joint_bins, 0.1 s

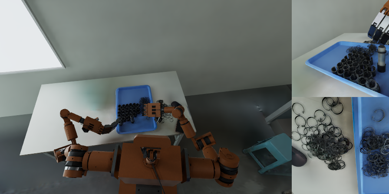R joints 142 -91 -121 -75 -114 -70 108, 501 -50 120, 26 -58 -77, -87 -49 6, 108, tips -130 -34 145, -217 -157 116, -195 -189 113, -166 -214 101. L joints -96 -55 -119 85 -106 -135 -21, 407 430 181, 94 1 -35, 14 -93 35, 121, tips -131 38 143, -216 177 107, -191 209 105, -161 232 94. Camera -166 12 1399, 56 4 -83, 6 -100 0

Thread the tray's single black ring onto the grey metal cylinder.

127 129 128 127 129 129 125 241 128 128 128 128 128 128 128 128 128 128 128 128 128 128 128 128 128 128 128 255 128 128 128 128 128 128 128 128 128 128 128 128
